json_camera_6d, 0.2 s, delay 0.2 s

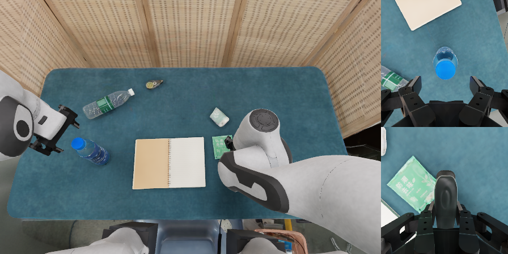R 181 107 797, 1 38 93, 78 58 -25, 29. L -383 33 640, 0 37 93, -40 85 -34, 76. Camera 867, 0 -37 -93
{"right": {"position": [0.181, 0.107, 0.797], "rotation": [0.629, -0.723, 0.287, 0.778, 0.578, -0.248], "gripper": 0.029}, "left": {"position": [-0.383, 0.033, 0.640], "rotation": [0.914, 0.376, -0.151, -0.405, 0.848, -0.342], "gripper": 0.076}}

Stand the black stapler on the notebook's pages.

{"right": {"position": [0.114, 0.111, 0.788], "rotation": [0.602, -0.741, 0.299, 0.799, 0.558, -0.225], "gripper": 0.000}, "left": {"position": [-0.383, 0.033, 0.640], "rotation": [0.914, 0.376, -0.151, -0.405, 0.847, -0.344], "gripper": 0.076}}
